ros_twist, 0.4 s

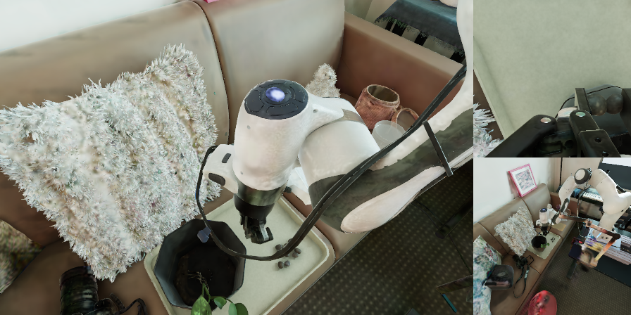R 547 168 163, 2 4 -100, -96 29 -1, 29. Camera 381 338 697, 49 -39 -78, -60 -80 2

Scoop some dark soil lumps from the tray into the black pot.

twist: {linear: {x: 0.047, y: 0.201, z: -0.032}, angular: {x: 0.01, y: 0.00, z: 0.45}}
gripper: {position: 0.000}
